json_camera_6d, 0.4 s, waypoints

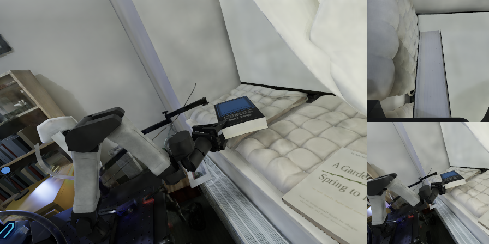R 154 22 577, 56 -56 61, -37 -83 -42, 43. Camera 457, -39 -82 -42
{"arm": {"position": [0.154, 0.022, 0.577], "rotation": [-0.742, -0.009, 0.670, -0.373, -0.826, -0.424], "gripper": 0.043}}

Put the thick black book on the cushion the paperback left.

{"arm": {"position": [0.127, 0.009, 0.639], "rotation": [-0.833, 0.092, 0.546, -0.364, -0.835, -0.413], "gripper": 0.000}}
